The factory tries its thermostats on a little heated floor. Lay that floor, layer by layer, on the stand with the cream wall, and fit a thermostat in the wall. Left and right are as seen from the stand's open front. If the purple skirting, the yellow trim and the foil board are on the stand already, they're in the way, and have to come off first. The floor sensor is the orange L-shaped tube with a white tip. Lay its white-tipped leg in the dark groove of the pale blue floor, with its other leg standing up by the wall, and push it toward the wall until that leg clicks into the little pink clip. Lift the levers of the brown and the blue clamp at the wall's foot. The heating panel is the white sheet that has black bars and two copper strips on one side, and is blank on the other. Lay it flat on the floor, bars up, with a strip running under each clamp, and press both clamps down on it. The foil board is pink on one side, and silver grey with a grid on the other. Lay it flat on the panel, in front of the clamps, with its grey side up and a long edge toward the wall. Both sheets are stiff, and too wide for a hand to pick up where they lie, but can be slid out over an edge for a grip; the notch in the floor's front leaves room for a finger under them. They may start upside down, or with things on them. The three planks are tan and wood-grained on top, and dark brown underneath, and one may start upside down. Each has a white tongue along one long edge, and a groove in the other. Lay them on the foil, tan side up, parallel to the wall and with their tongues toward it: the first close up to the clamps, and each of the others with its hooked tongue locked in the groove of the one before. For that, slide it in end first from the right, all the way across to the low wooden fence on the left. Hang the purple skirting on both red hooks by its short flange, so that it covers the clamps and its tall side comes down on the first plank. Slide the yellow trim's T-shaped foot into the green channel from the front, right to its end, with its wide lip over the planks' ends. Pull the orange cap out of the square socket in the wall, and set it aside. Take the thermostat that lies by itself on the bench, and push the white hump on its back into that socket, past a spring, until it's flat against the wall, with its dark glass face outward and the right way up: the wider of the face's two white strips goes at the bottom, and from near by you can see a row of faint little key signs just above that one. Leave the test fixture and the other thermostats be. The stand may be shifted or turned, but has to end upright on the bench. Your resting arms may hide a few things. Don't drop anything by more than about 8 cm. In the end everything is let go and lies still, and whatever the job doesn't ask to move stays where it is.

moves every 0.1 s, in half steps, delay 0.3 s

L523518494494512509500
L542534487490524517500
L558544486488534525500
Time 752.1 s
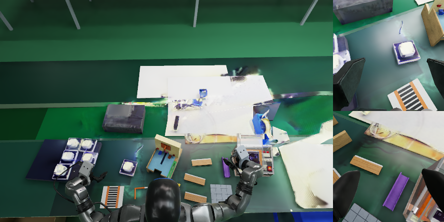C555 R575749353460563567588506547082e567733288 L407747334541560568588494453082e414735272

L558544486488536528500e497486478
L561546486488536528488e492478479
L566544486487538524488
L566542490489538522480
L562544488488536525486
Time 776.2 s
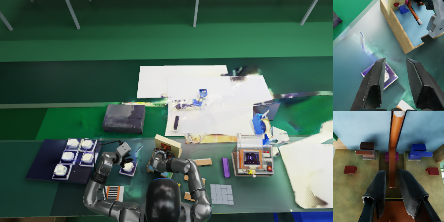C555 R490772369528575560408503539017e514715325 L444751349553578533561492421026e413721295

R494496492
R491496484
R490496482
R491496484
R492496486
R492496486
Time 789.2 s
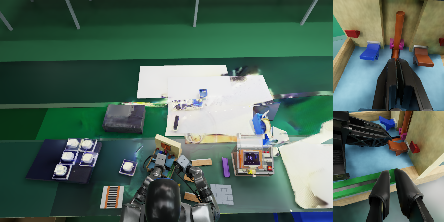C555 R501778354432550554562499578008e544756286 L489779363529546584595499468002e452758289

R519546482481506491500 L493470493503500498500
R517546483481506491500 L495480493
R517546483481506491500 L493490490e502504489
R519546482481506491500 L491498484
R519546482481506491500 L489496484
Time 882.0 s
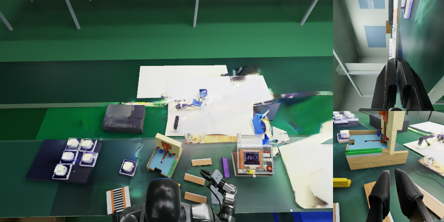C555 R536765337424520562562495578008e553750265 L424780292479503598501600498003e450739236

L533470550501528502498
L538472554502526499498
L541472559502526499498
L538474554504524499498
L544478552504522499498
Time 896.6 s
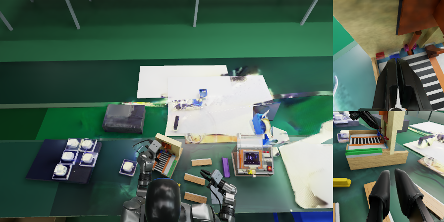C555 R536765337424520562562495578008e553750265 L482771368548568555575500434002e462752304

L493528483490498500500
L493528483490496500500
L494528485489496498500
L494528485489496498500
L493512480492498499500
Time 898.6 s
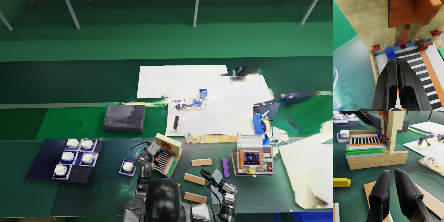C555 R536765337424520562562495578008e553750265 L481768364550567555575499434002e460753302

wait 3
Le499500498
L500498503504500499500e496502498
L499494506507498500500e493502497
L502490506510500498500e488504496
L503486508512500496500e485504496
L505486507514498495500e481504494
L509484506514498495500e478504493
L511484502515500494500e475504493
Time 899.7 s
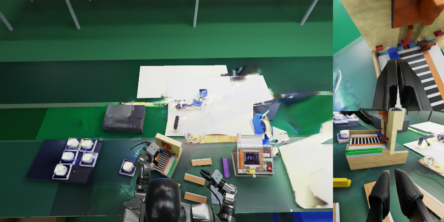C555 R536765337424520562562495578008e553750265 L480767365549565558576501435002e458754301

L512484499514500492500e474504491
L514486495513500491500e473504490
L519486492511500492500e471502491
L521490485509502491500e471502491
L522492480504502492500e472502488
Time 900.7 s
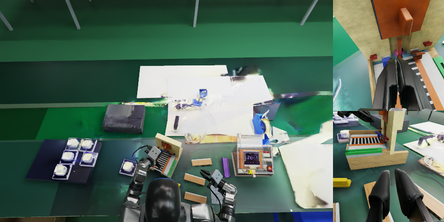C555 R536765337424520562562495578008e553750265 L484764362551552568577507436002e447755297

L515510462490504497500e479498491
L511512463490502497500e480498489
L508512465490502497500e482498488
L507508471492502499500e486498490
L504506478e488498494
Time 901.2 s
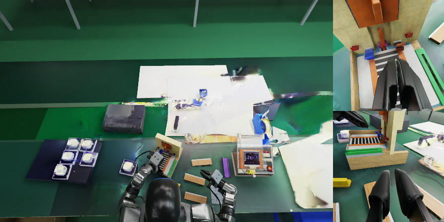C555 R536765337424520562562495578008e553750265 L487767354554554564575503434002e441755294

L500506486e492498496
L498502494e495500496
hold
L496498501
L496498501
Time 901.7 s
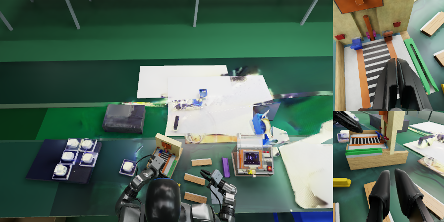C555 R536765337424520562562495578008e553750265 L489769348555557561574500433002e438754292

L497498502
L495498503
L495498503
hold
hold
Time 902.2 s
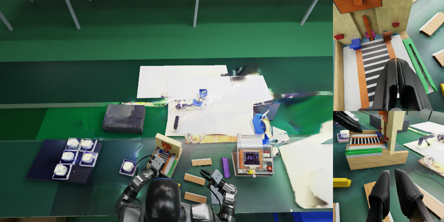C555 R536765337424520562562495578008e553750265 L489769348555557561574500433002e438754292

hold
hold
L511500516494488502500
L521500534489478505500
L517504527487482506500
L509510523488484511500
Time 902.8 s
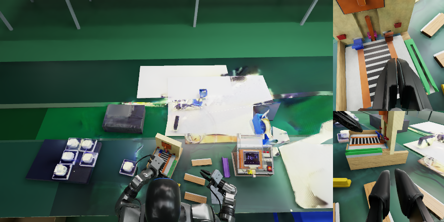C555 R536765337424520562562495578008e553750265 L489768349554556562575500434002e439754293

L510508525490482510500
L517502527490482507500
L505506518493488507500
L504504517495490506500
L506500515496490505500
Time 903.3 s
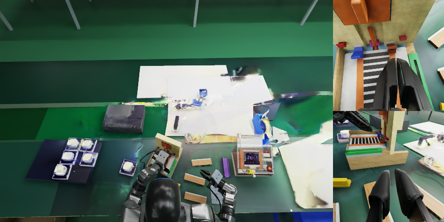C555 R536765337424520562562495578008e553750265 L493768355544562565584497445002e450755299

L511498516496490505500
L509500516497492507500e515488519
L509500516497492507500e511488519
L516498513497494502500
L517498507
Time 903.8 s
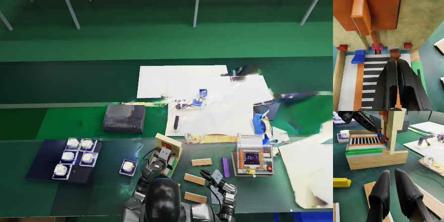C555 R536765337424520562562495578008e553750265 L494768359536566565589498454002e457753302

L512496504
L508494501
L510492500
L510492500
L512492499
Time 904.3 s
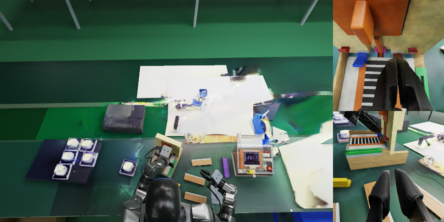C555 R536765337424520562562495578008e553750265 L495769361531569566591499458002e459752304

L509496499
L506498498
hold
hold
hold
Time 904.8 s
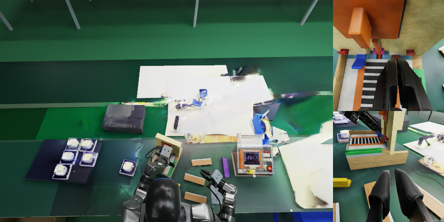C555 R536765337424520562562495578008e553750265 L496768361532568566591499457002e459752304

hold
L500508500498500501500
L501518502
L501524502497498500500
L498526504
L492520503
L494512502
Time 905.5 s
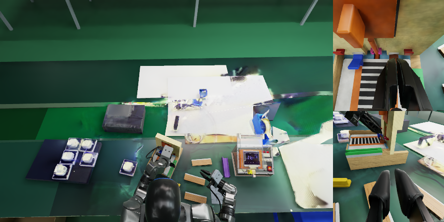C555 R536765337424520562562495578008e553750265 L497770361532569565590499457002e459752304

L488516494496498505500
L486524490493498507500
L482530485493500507500
L482534481490500507500
L481538479490500507500
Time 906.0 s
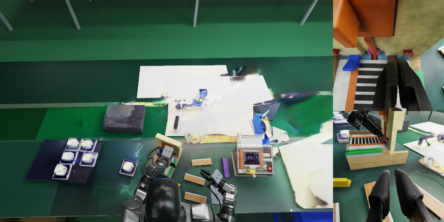C555 R536765337424520562562495578008e553750265 L498771362533568566590498457002e459752304

L482534481490498507500
L483532483491498509500
L484532484490500510500e488502496
L482532485490500510500e486502498
L484532484489500508500
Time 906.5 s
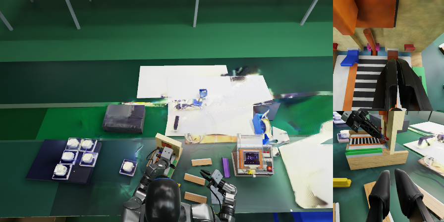C555 R536765337424520562562495578008e553750265 L497773361533568565590497457002e458753302

L485514481492498506500
L483496480495498503500
L482482478498500501500
L489468484503500498500
L495470493507498495500
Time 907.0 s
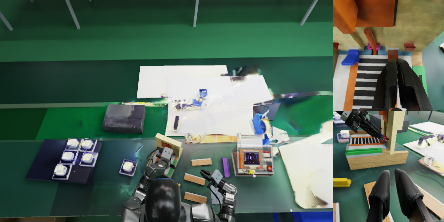C555 R536765337424520562562495578008e553750265 L496773360532569565590499457002e457753303

L495488496
L494500499
L496502498
hold
L497502500
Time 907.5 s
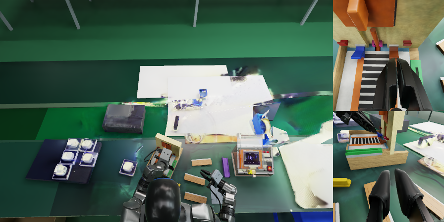C555 R536765337424520562562495578008e553750265 L495768357532568566590499457002e458753302

hold
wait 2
R513510498488510496500
R527520496477520492500
R537526494469528487500
R540526494468530486500
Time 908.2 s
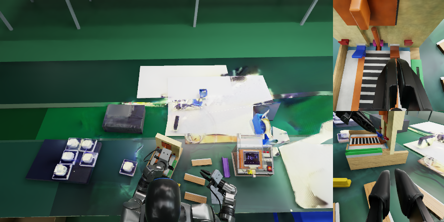C555 R536765337424520562563495578008e553750264 L494768357532568566591499458002e458754301

R540528494468530486514
R541528496470530485514
R543528495467530484522
R543528492467530484516
R543530492467530484523
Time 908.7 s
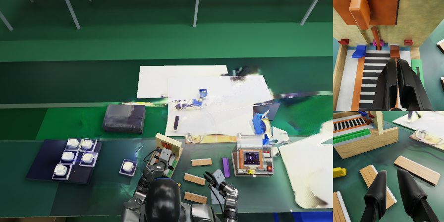C555 R543771335440541569577506564018e555747260 L494768357532568566591499458002e458754301

R542530490468532486516
R544530489466532487522
R544528489466532487516
R545528491468530486511
R545528488467530484500
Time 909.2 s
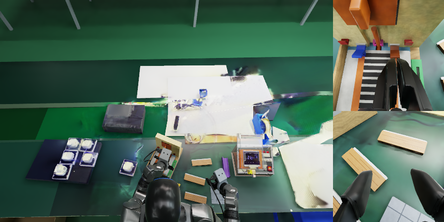C555 R552777333460563567589510543055e558744261 L494768357532568566591499458002e458754301

R543530485465530485500
R542532483464530486500
R539532482466530487500
R537528484470526489500
R533524484476522490500
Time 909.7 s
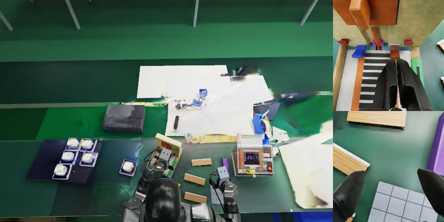C555 R560782332481581556597508521069e560744267 L494768357532568566591499458002e458754301

R525516487484514491500
R523512491487512492500
R520510493487510492500
R523510494486512490500
R524510493486512490500
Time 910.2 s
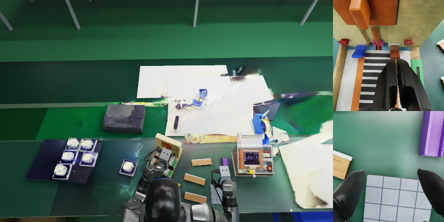C555 R565787329493590543600505505069e560746274 L494768357532568566591499458002e458754301

R524512493486514490500
R520508493490510492500
R515504497494506495500
R510502498
R510500500
